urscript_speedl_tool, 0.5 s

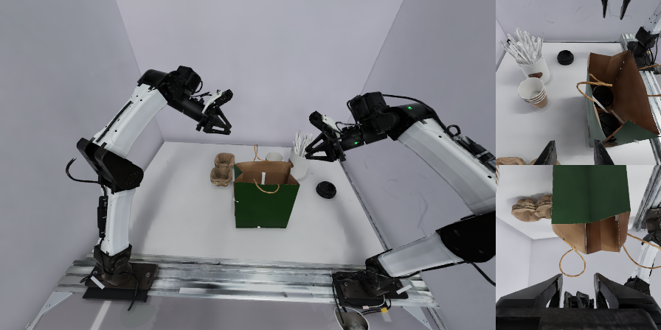R 203 341 438, -78 59 19, -25 -3 -97, 31. L -59 317 525, 84 54 -3, -3 -1 -100, 30. Camera 696, 2 67 74, 100 -3 0

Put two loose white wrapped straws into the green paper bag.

speedl(in_tool([0.012, -0.011, -0.018, 0.07, 0.02, 0.03]), a=5) # right
rq_move(166) # right
speedl(in_tool([0.000, 0.000, 0.000, 0.00, 0.00, 0.00]), a=5) # left
rq_move(174) # left
